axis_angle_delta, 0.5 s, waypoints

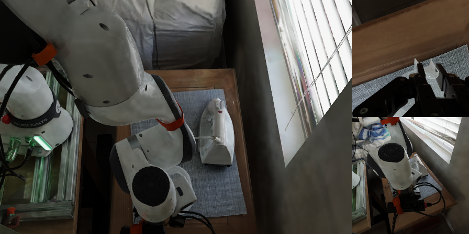R 306 -271 81, 1 6 -100, -93 36 1, 21. Camera 331 -498 1036, 3 49 -87, 100 -7 0

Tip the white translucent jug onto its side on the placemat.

position: 0.0 -0.1 1.7; rotation: 0.69 -0.72 -0.02 0.1; gripper: 0.0
